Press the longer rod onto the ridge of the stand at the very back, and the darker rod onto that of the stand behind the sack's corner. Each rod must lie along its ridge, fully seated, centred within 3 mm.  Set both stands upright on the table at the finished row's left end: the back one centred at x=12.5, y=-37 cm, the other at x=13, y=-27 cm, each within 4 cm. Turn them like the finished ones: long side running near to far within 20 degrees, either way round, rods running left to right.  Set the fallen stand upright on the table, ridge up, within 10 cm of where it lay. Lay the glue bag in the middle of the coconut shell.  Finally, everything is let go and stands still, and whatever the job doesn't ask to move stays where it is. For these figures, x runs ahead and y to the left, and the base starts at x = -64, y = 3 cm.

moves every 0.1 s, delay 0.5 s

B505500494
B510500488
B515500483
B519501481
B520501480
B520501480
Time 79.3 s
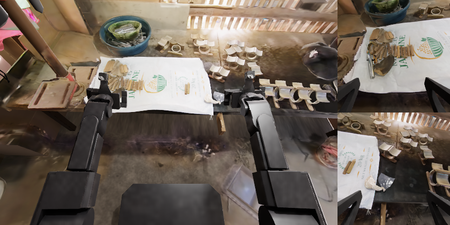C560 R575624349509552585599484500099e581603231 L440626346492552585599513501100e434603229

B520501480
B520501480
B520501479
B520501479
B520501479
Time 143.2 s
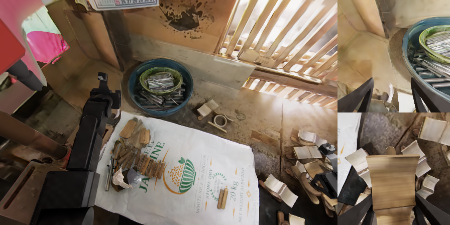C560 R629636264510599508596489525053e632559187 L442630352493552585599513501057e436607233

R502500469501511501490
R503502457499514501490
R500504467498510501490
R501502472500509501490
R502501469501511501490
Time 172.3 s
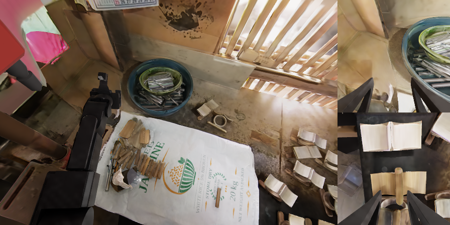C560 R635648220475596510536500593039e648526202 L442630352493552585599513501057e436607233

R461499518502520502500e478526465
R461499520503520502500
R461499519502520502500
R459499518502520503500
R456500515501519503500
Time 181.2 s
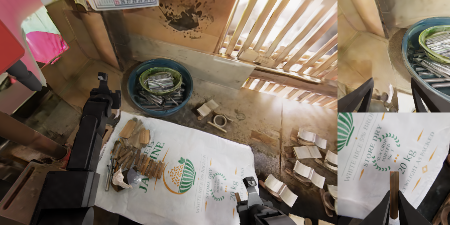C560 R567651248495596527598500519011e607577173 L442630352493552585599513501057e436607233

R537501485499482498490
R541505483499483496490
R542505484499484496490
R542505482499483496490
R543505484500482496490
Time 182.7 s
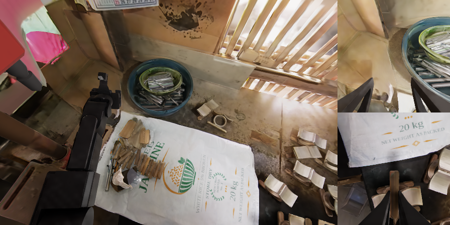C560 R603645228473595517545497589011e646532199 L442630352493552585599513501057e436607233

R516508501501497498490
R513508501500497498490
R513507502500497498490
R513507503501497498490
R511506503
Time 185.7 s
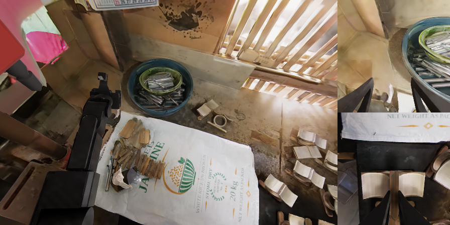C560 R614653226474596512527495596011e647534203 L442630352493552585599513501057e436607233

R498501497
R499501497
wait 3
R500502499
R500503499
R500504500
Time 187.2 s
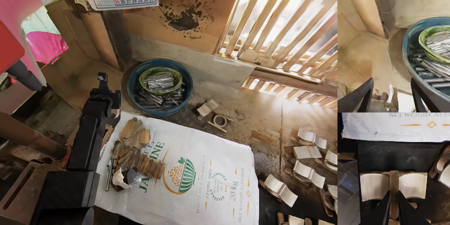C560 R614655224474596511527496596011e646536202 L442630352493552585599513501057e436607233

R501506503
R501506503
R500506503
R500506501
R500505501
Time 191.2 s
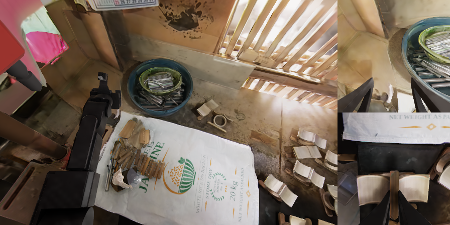C560 R613655225473596512526495596011e647536202 L442630352493552585599513501057e436607233

R501506496499501500505
R501506497
R500506497
R500504497
R500480498
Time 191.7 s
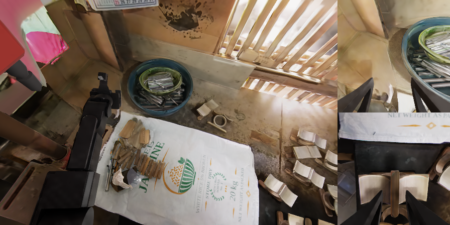C560 R614656226473596512526495596037e646538202 L442630352493552585599513501057e436607233

R501457499
R498463498499497501500
R494484505500496501500
R493496510
R495497507
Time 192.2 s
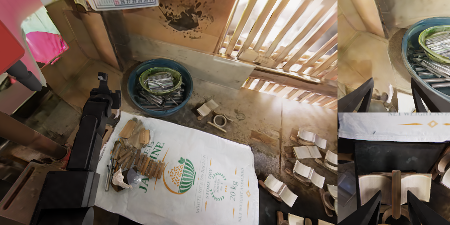C560 R614657225473596513528495596039e646537202 L442630352493552585599513501057e436607233

R496498507
R497498506
R497499504
R498499503
hold
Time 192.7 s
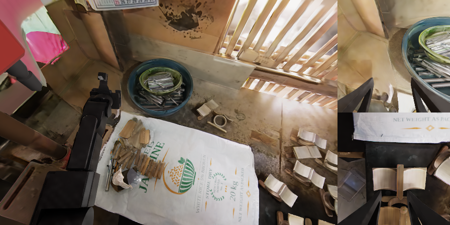C560 R614647222474596509526498596039e649527207 L442630352493552585599513501057e436607233

hold
hold
hold
R496501511498508500500
R492501523497516499500
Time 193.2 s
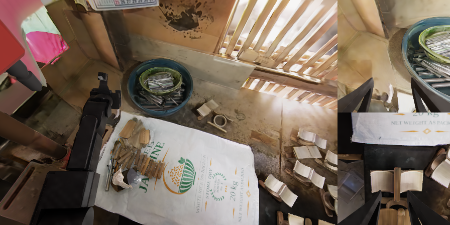C560 R613647224473596511526497596039e649527207 L442630352493552585599513501057e436607233

R487500536499519500496
R485499535499520501500
R487500533499519500494
R486500533498519500500
R485499534498518500495
R485499534499518500500
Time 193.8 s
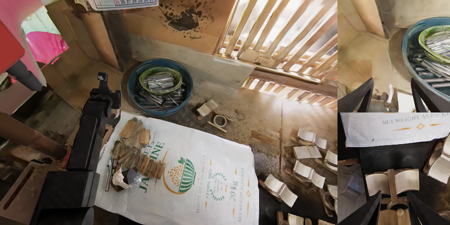C560 R612647229477597510541500591039e648529206 L442630352493552585599513501057e436607233

R485500532499519500500
R484501530498519501500
R484500531498519501495
R484501530498519501495
R481502529497519502494
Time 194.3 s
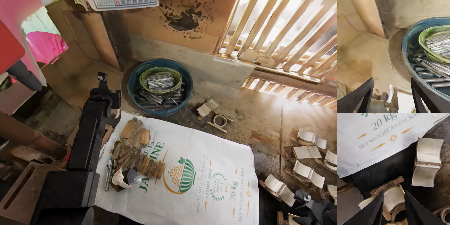C560 R607647243483598511570504572030e645539201 L442630352493552585599513501057e436607233

R481502529497519501500
R481501530498518501495
R480502529498518502500
R481503528497519502500
R481503528497519501500
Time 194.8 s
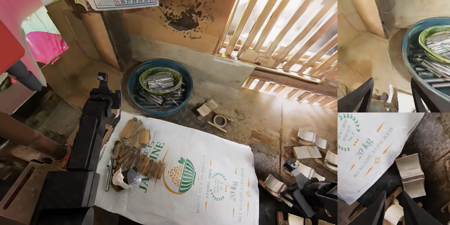C560 R603646259490599510591505542024e639554198 L442630352493552585599513501057e436607233

R483504528497518500495
R484505527496518501495
R486507526496518500494
R487508525496519500500e486522535
R486509523495519501500e490517538
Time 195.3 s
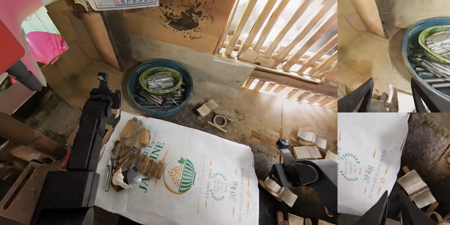C560 R597646272495600507600505506019e630573202 L442630352493552585599513501057e436607233

R488508523494517499500
R489509525495517498500
R484511524495517501500e487512541
R485512527496510500500e494504543
R489511532
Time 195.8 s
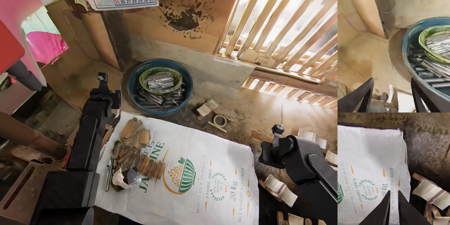C560 R591646285496600503595504470011e619587214 L442630352493552585599513501057e436607233

R490511534
R490511522
R488513521e497496532
R489515525e497493537
R492513534499498497500
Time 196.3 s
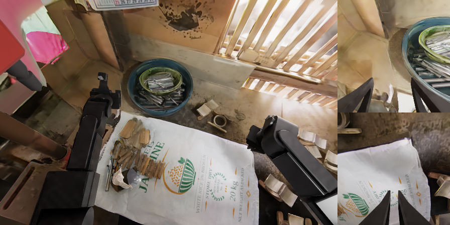C560 R584648298496600497584502446011e614592232 L442630352493552585599513501057e436607233

R497511525
R489516520
R488518524e486496532
R487517530e484494538
R495510525499499497500
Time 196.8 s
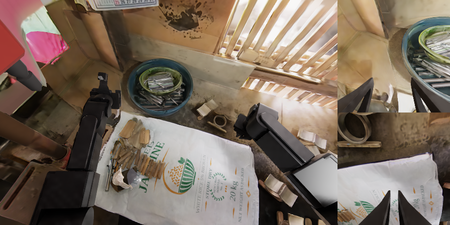C560 R578651312497600497585501447011e610592248 L442630352493552585599513501057e436607233

R495513517
R494515513497500499500
R493514512497500499500
R494508514
R496508509
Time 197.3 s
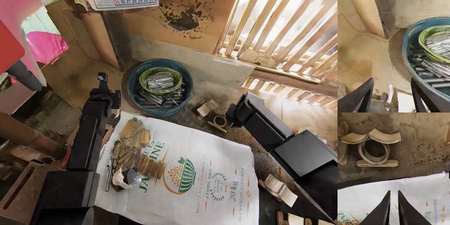C560 R574655327496600498584502446011e603591262 L442630352493552585599513501057e436607233

R496508506e495495513
R497508505e496495512
R499505507
R499505506
R496506506
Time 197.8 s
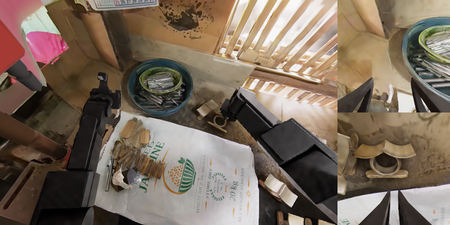C560 R571659334497600497584501446011e597590269 L442630352493552585599513501057e436607233

R497505504
R499504502
R500503500
R499503500
R499503500
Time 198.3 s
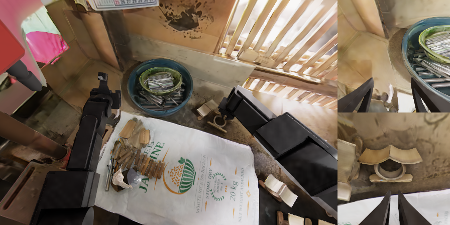C560 R570661337497600497584501446011e595589273 L442630352493552585599513501057e436607233

R499502500
R498502500
hold
hold
hold
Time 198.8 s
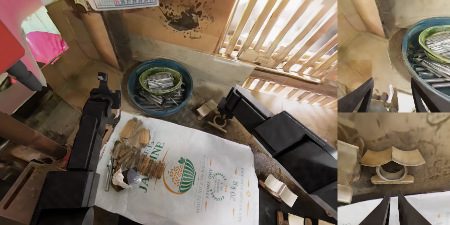C560 R570662338497600496584500446011e594589274 L442630352493552585599513501057e436607233

hold
hold
R505513502
R510525504500499500500
R510527500
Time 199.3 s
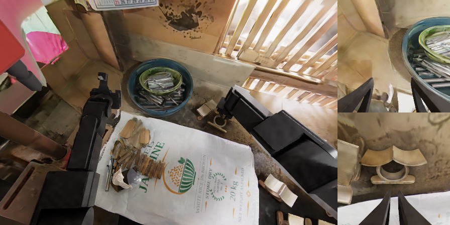C560 R569662338498600496584500447011e593589275 L442630352493552585599513501057e436607233

R508522497498503500500
R504518499
R501518500
R506514498
R513510495
R519505494
R523502493
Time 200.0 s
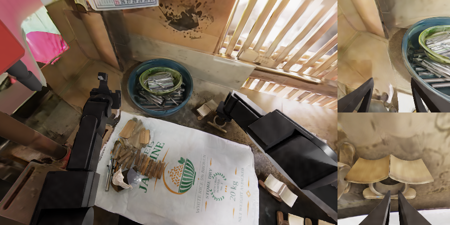C560 R571672339499600496586499449011e590589277 L442630352493552585599513501057e436607233

R523495493
R518488494
R504482497501500501512
R497478498501500501512
R495479500502499500540
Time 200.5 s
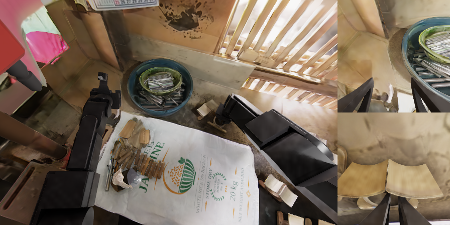C560 R573676339498600496586500449011e588589278 L442630352493552585599513501057e436607233

R496482500502499499535
R496486496501499499540
R496487495500499499538
R500493495500499499526
R503499496501499499510
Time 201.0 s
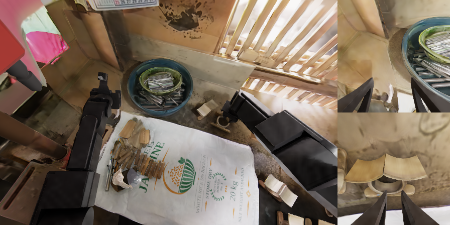C560 R576668339496600496585501447028e594588275 L442630352493552585599513501057e436607233

R505501495
R505502494
R506503494
R506503494
R505503495
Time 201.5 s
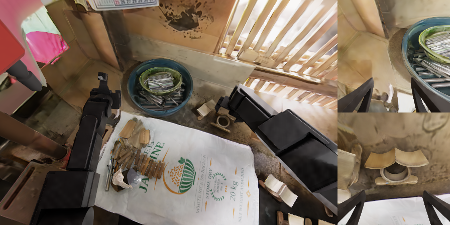C560 R573661339496600497585501447088e596588274 L442630352493552585599513501057e436607233

R502501498
hold
hold
hold
hold
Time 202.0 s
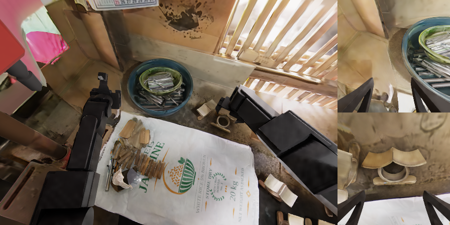C560 R574662338497600497585501447088e596588274 L442630352493552585599513501057e436607233

R498512503500496500500
R495522507500491500500
R497527502497496500500
R493523502
R494518505
R496518505
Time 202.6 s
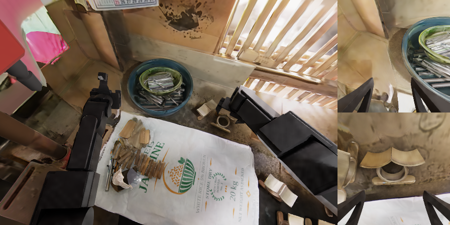C560 R574662338497600498586501449088e596588273 L442630352493552585599513501057e436607233

R496514503
R496509503
R495502506
R495498506
R494497507501501502460
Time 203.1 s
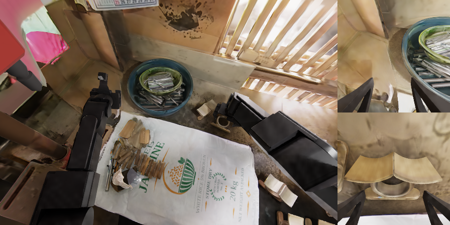C560 R574674338499600496589499455088e592589276 L442630352493552585599513501057e436607233

R493497507501501502460
R493497507501501502460
R493497507501501502460
R495498506501500501460
R497498504501500501460
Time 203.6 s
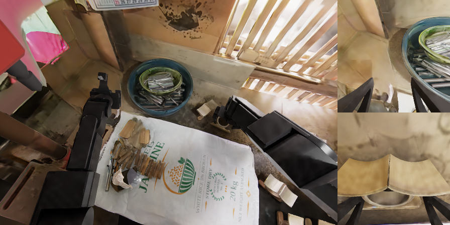C560 R575678337500600494589498455082e589588277 L442630352493552585599513501057e436607233

R502493500
R505485499
R505470501
R508461499
R505459498502497498490
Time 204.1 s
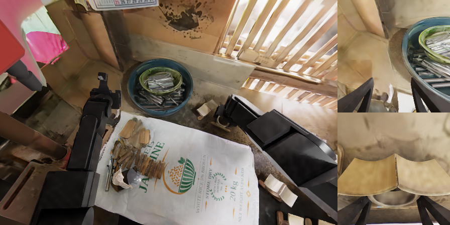C560 R573677338498600495589499454067e589588278 L442630352493552585599513501057e436607233

R500458498502496499490
R497475498502496500490
R500492498502497499490
R502503495
R502504495
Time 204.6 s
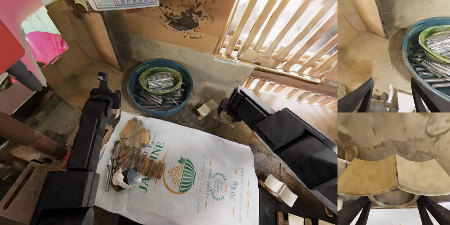C560 R575664340497600495587500451067e595587276 L442630352493552585599513501057e436607233

R502504494
R502504494
R502503495
R502502497
R502501499
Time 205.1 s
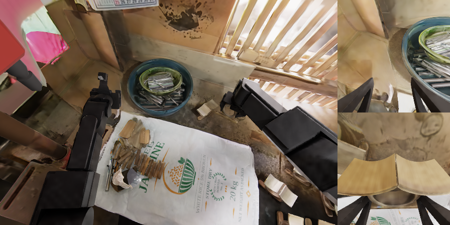C560 R574654340495600496588502453067e600585275 L442630352493552585599513501057e436607233

hold
hold
R503502501508497498490
R506504503515494496490
R506505499517494497490
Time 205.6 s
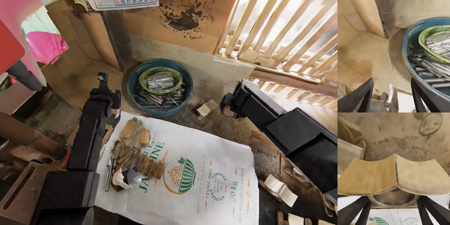C560 R574655339497600496589501454067e600586274 L442630352493552585599513501057e436607233

R507503501517494498490
R507500505518494498490
R509499506519495497490
R508501503518495498490
R508503502517494498490
R510502503517495497490
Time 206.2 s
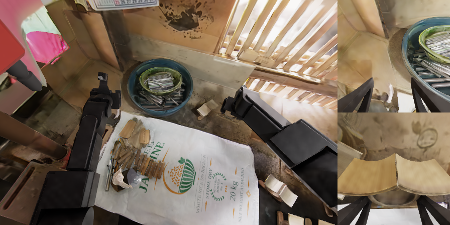C560 R576658339503599516593504462067e603588266 L442630352493552585599513501057e436607233

R512502503517495497490
R511502503517495497490
R513504502517496496490
R514506502516496496490
R517510500515496496490
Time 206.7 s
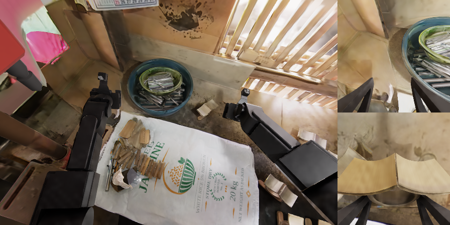C560 R579659342504587549597509477067e607592254 L442630352493552585599513501057e436607233

R519511499515496496490
R520511499515497495490
R518512499515497495490
R516513499515496496490
R515519499512497496490
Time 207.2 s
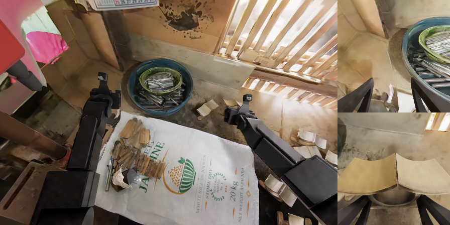C560 R580658345499565576599509493067e609593246 L442630352493552585599513501057e436607233

R516523501509498496490e487506512
R507524503503500498490
R502519507500503501490
R503511508501503501490
R504509508
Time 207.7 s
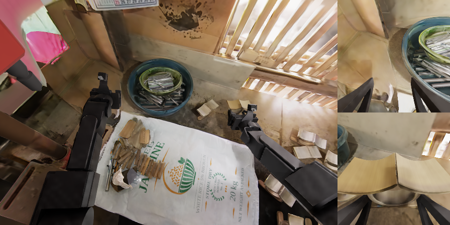C560 R586659346493536593600503506067e609594244 L442630352493552585599513501057e436607233

R501510506
R499509506
R499508507
R499507507
R498505506
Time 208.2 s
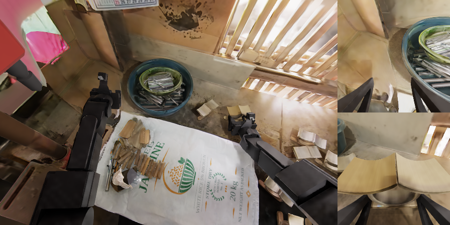C560 R588668345492531595600499508067e605595248 L442630352493552585599513501057e436607233

R497503505
R496501505
R495500505
R495499506
R495499506
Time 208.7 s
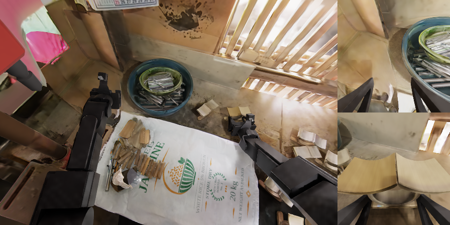C560 R590671346494531595600499507067e602596251 L442630352493552585599513501057e436607233

R496500505
R498501502
hold
hold
hold
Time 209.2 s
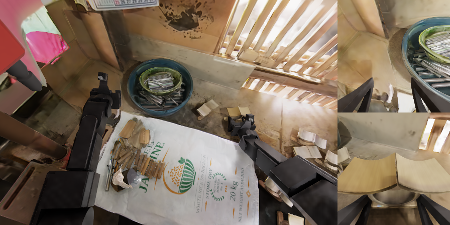C560 R589671346494531595600499507067e602596252 L442630352493552585599513501057e436607233

R499505503
R498509506
R497511508
R498511508
R501511503
R504511500
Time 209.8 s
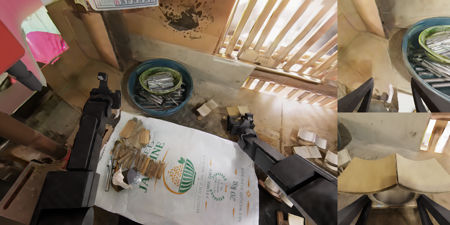C560 R589672347494531595600500507067e600596254 L442630352493552585599513501057e436607233

R504508498
R503505498
R502505497498500500534
R501504496498500500534
R502504496499500500530
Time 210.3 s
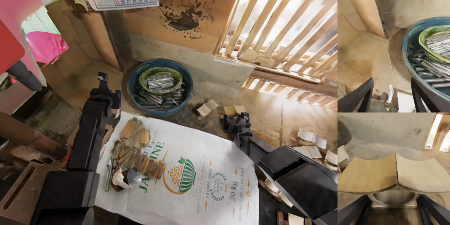C560 R587675350493530595600500507067e595596261 L442630352493552585599513501057e436607233

R501501498500500500510
R502502499
hold
hold
R501494492
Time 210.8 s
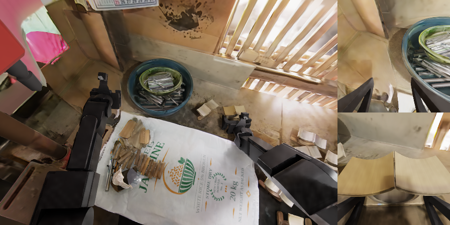C560 R587676351493531595600500507094e594595263 L442630352493552585599513501057e436607233

R501488484
R501482478502499502500
R503481480
R502476487503500501500
R501474488504501501500
R502465485503501502500
